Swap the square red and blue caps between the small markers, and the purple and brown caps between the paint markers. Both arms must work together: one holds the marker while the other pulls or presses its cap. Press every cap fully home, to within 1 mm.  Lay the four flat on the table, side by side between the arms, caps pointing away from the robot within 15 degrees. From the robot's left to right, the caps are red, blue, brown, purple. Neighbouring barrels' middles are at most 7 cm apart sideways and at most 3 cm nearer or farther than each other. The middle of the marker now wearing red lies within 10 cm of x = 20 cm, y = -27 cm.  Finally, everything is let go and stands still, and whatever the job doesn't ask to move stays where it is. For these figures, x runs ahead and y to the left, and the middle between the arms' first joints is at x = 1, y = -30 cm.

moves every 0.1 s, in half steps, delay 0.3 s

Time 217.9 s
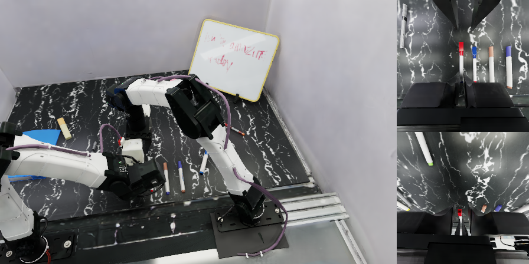C549 R453682388499600508599500512034 L455682357488566574599503513008

R500494500 L501516492
R500496500 L505518493
L507522493
L505520493
L505518493
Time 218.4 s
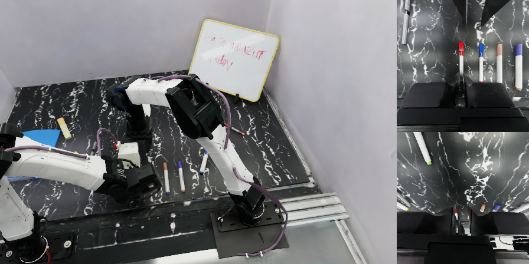C549 R453681388500600507599499512034 L452685356486566574599504515008

L503516494
L503516494
L501516492
L501516492
L499514494
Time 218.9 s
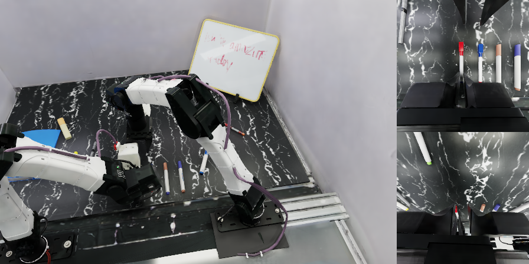C549 R454681388500600508599499513034 L452685356487566574599502515008

L500506498
hold
hold
hold
L498502498498500502523
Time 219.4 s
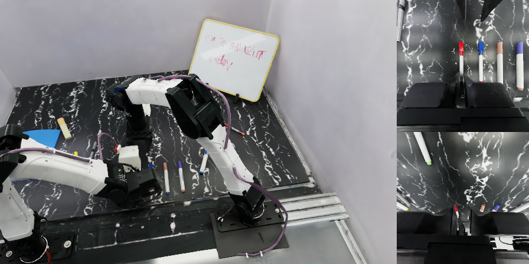C549 R454681388500600508599499512034 L453687355487565575599502515008

L498502498498500502523
L498502498498500502520
hold
L499502496
hold
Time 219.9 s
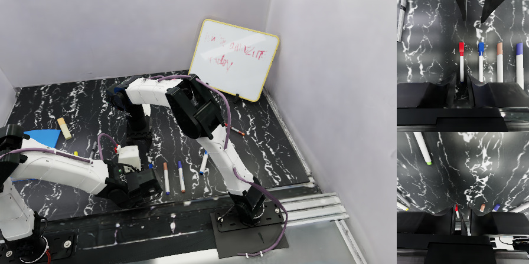C549 R454681388500600508599499512034 L452687356487564575599502515029

hold
R511492505 L506490499499500494500
R521484507 L508478501501502490500
R544466512500500500508 L512460500502502486500
R565450518500500500508 L516442502505502479500
R581434520500500500512 L508422499504500481507
R585424519500498500506 L497410492502500488507
R568436511500498500507 L488414487500500498514
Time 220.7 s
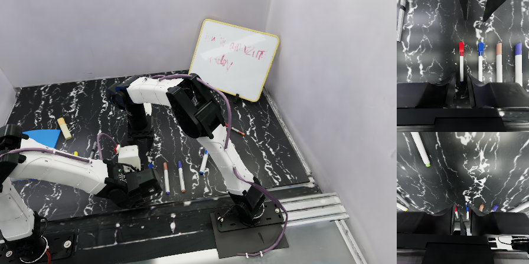C549 R456681390501600507599498512039 L453686356488564575599500516030

R550458499 L488422487498502502510
R535478489 L484436488497502504507
R527486488496496499500 L481448490497500504500
R525486489 L485454490499500504500
R519484491 L493460495
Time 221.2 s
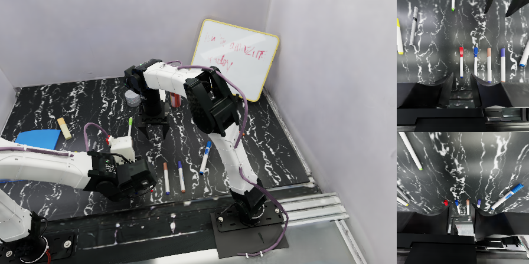C549 R467671395500600509599499511050 L452674354490564576599497515045

R515482492 L497462494
R513484490 L498460498501500496500
R511486490 L498456498
R511486490 L500452498501500494500
R511486490 L500456498501500494500
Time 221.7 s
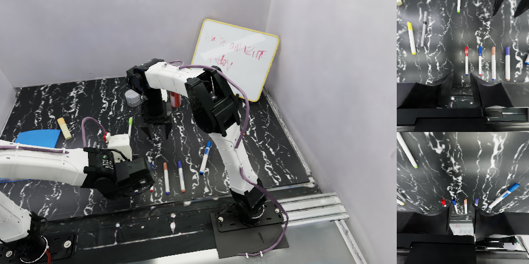C549 R469670395501600508599498512050 L449671352486565574599504515045

R509486493 L502462500501500494500
R503490496 L504470499501500494500
R499498496 L506472501503500492500
R497504496 L508472501503500492500
R497506496 L508472503503500492500
